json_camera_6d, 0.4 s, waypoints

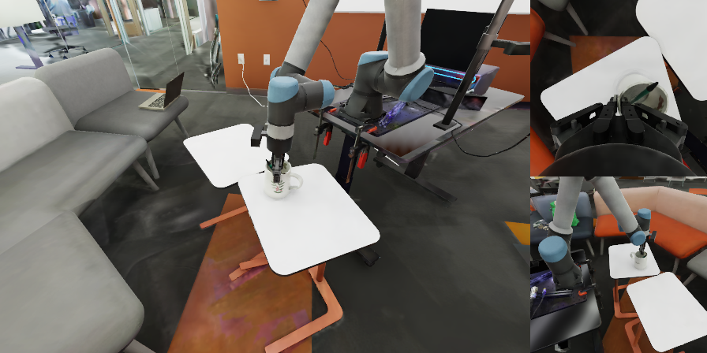R 39 0 791, -2 79 61, 12 -60 79, 6. Camera 607, 0 -77 -63
{"arm": {"position": [0.039, 0.000, 0.791], "rotation": [-0.993, -0.090, 0.079, 0.117, -0.601, 0.791], "gripper": 0.006}}

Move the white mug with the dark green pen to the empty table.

{"arm": {"position": [0.039, 0.002, 0.792], "rotation": [-0.993, -0.090, 0.079, 0.117, -0.603, 0.789], "gripper": 0.003}}
